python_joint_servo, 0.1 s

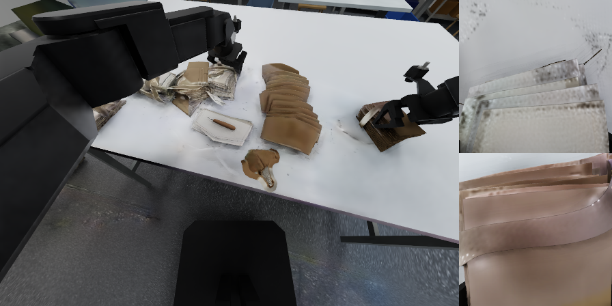R joints -98 79 115 -106 -93 -20 57, 500 -433 34, 27 3 -96, 10 -99 0, 82. L joints 80 -7 -88 44 84 8 -59, 786 26 29, 37 -20 -91, -48 -88 0, 84. Torso joints 92. Base. Camera 217 25 355, 50 0 -87, 0 -100 0
right.servo_j([-1.712, 1.387, 1.999, -1.855, -1.619, -0.352, 0.995])
right.gripper.move(0.082)
left.servo_j([1.403, -0.121, -1.538, 0.766, 1.459, 0.148, -1.024])
left.gripper.move(0.084)
torso.move(0.092)
base.move(0.000, 0.000, 0.000)

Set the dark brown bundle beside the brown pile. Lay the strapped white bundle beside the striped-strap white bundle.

right.servo_j([-1.728, 1.386, 1.993, -1.854, -1.619, -0.352, 1.062])
right.gripper.move(0.042)
left.servo_j([1.417, -0.121, -1.537, 0.781, 1.465, 0.162, -1.058])
left.gripper.move(0.042)
